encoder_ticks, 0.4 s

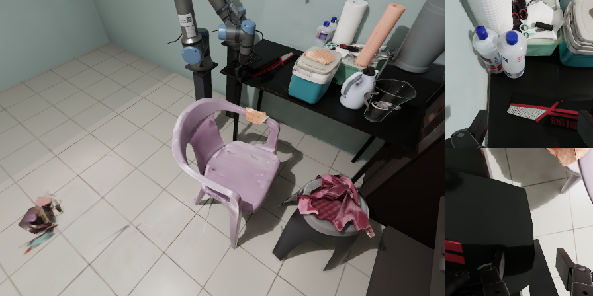R joints -64 -83 -147 -40 90 37, 323 -195 25, 0 0 -100, -21 -98 0, 54. L joints -46 -54 -110 -84 69 40, 382 260 433, 50 -1 -87, -3 -100 0, 88. Camera 899 -1224 802, -36 51 -78, 81 58 1
1319,1107,370,1597,3073,2471,54,1526,1433,801,1092,2836,2508,88

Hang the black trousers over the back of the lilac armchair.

1320,1093,365,1617,3073,2471,50,1526,1433,801,1092,2836,2508,88
